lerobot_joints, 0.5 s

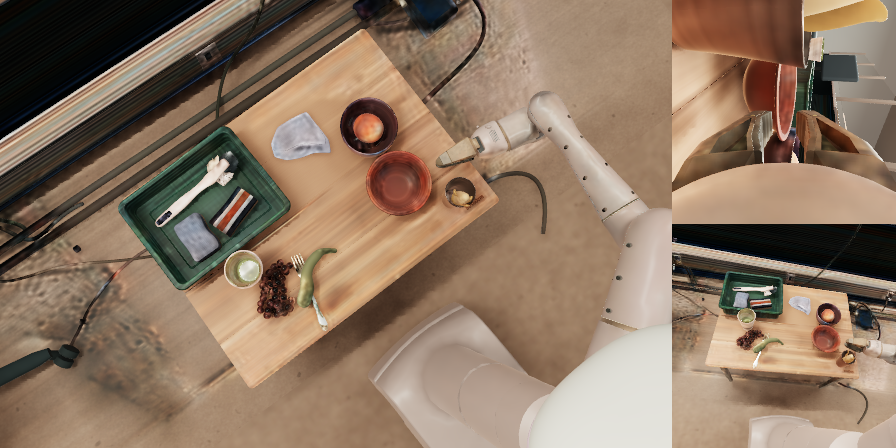R joints -56 81 69 50 6 84 -188, 469 -283 79, 23 95 -21, 5 20 98, 38. Camera 398 120 1348, 9 -8 -99, -63 -78 1
{"j1.pos": -56.2, "j2.pos": 81.4, "j3.pos": 68.6, "j4.pos": 50.0, "j5.pos": 6.3, "j6.pos": 83.8, "j7.pos": -187.8, "grip.pos": 24}

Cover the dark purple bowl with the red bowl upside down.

{"j1.pos": -55.3, "j2.pos": 82.8, "j3.pos": 69.3, "j4.pos": 52.6, "j5.pos": 5.1, "j6.pos": 79.9, "j7.pos": -188.1, "grip.pos": 20}
